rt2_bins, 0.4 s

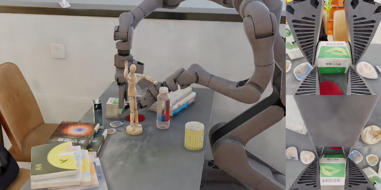R 546 -5 74, 4 0 -100, 11 99 0, 85. L 545 -5 23, 81 -10 -57, -13 -99 0, 90. Camera 363 1788 845, 5 -92 -38, -100 -5 0

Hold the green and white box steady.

0 128 128 128 128 128 128 77 128 128 128 128 128 128 75
